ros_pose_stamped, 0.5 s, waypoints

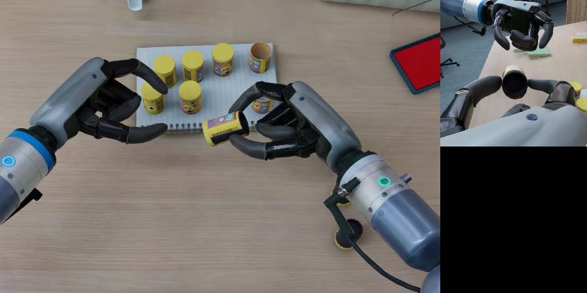R 322 -19 188, -5 98 -20, 98 0 -21, 30, tips 15 57 144, 12 122 144, 1 82 87, -17 76 79, -36 79 73. L 341 64 197, 2 -100 -9, 98 4 -20, 48, tips 12 44 143, 14 129 145, 21 79 98, 37 78 84, 54 84 80. Camera -8 2 879, 41 -1 -91, 0 -100 1
right_pose: {position: {x: 0.3222, y: -0.0194, z: 0.1875}, orientation: {x: -0.591, y: -0.500, z: -0.386, w: 0.502}}
right_gripper: {position: 0.0301}
right_thumb: {thumb_x: 0.0152, thumb_y: 0.0570, thumb_z: 0.1441}
right_index: {index_x: 0.0118, index_y: 0.1222, index_z: 0.1445}
right_middle: {middle_x: 0.0015, middle_y: 0.0821, middle_z: 0.0867}
right_ring: {ring_x: -0.0173, ring_y: 0.0756, ring_z: 0.0791}
right_little: {little_x: -0.0356, little_y: 0.0786, little_z: 0.0726}
left_pose: {position: {x: 0.3414, y: 0.0642, z: 0.1967}, orientation: {x: 0.459, y: 0.577, z: -0.518, w: 0.433}}
left_gripper: {position: 0.0484}
left_thumb: {thumb_x: 0.0120, thumb_y: 0.0442, thumb_z: 0.1433}
left_index: {index_x: 0.0135, index_y: 0.1286, index_z: 0.1448}
left_middle: {middle_x: 0.0213, middle_y: 0.0789, middle_z: 0.0978}
left_ring: {ring_x: 0.0372, ring_y: 0.0778, ring_z: 0.0840}
left_little: {little_x: 0.0538, little_y: 0.0838, little_z: 0.0805}

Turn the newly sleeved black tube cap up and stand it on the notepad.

right_pose: {position: {x: 0.3314, y: -0.0100, z: 0.1985}, orientation: {x: -0.557, y: -0.424, z: -0.440, w: 0.563}}
right_gripper: {position: 0.0249}
right_thumb: {thumb_x: 0.0152, thumb_y: 0.0562, thumb_z: 0.1440}
right_index: {index_x: 0.0119, index_y: 0.1228, index_z: 0.1446}
left_pose: {position: {x: 0.3368, y: 0.0573, z: 0.2000}, orientation: {x: 0.402, y: 0.543, z: -0.567, w: 0.472}}
left_gripper: {position: 0.0554}
left_thumb: {thumb_x: 0.0120, thumb_y: 0.0446, thumb_z: 0.1434}
left_index: {index_x: 0.0136, index_y: 0.1283, index_z: 0.1448}
left_ring: {ring_x: 0.0371, ring_y: 0.0778, ring_z: 0.0839}
